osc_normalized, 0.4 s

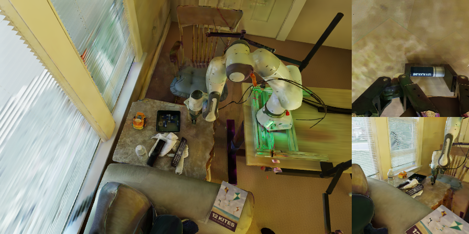R 462 -19 17, -1 2 -100, 0 100 2, 50. Camera 519 729 1494, 5 -46 -89, -100 -10 0

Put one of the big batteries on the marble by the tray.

[0.000, -0.002, 0.003, 0.004, 0.007, -0.001, -0.44]
